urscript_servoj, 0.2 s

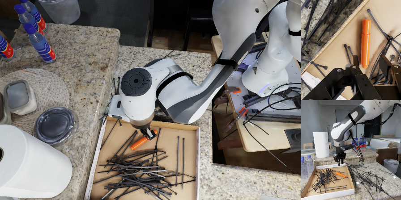R joints 9 22 15 -105 -9 126 -1, 593 239 122, 0 -1 -100, -49 87 -1, 38. Camera 586 486 841, -5 -45 -89, -99 12 -1
servoj([0.1487, 0.3866, 0.2647, -1.8243, -0.1503, 2.2017, -0.0180])
rq_move(144)

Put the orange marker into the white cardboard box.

servoj([0.0950, 0.2220, 0.2720, -1.9312, -0.0847, 2.1537, -0.0902])
rq_move(146)
